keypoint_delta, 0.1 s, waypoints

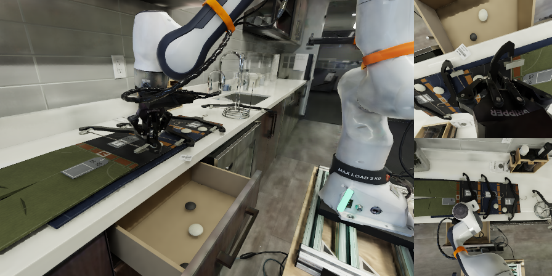R -167 248 583, -9 99 10, -74 0 -67, 23. Camera 523, 1 37 93, 100 -3 0

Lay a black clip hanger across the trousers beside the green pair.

R497537491479498494509498518
